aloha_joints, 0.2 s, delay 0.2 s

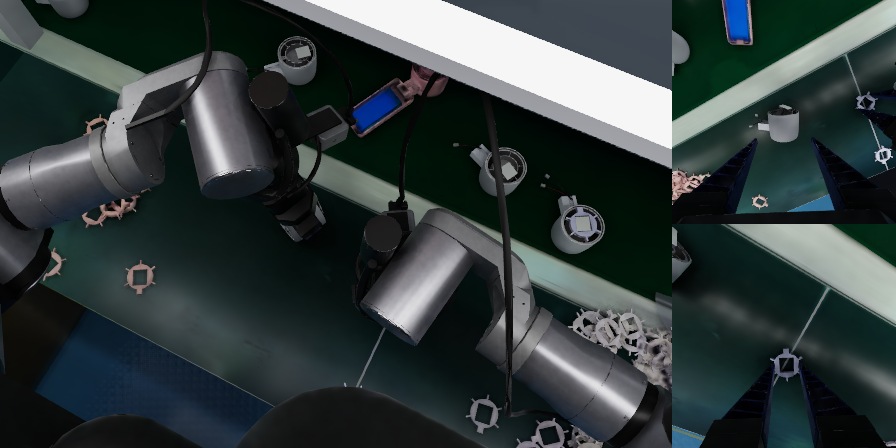R joints -65 -20 68 -89 -51 84 -39, 330 25 15, 15 9 -98, 49 -87 0, 36. L joints -35 52 -26 -114 55 94 68, 373 209 96, 21 -11 -97, -44 -90 0, 81. Camera 133 24 839, 30 15 -94, 45 -90 0
[-0.617, 0.899, -0.462, -1.997, 0.952, 1.644, 1.182, 0.79, -1.132, -0.343, 1.184, -1.560, -0.883, 1.466, -0.686, 0.35]

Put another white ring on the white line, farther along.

[-0.621, 0.898, -0.465, -1.991, 0.951, 1.646, 1.182, 0.78, -1.129, -0.341, 1.185, -1.559, -0.881, 1.464, -0.688, 0.27]
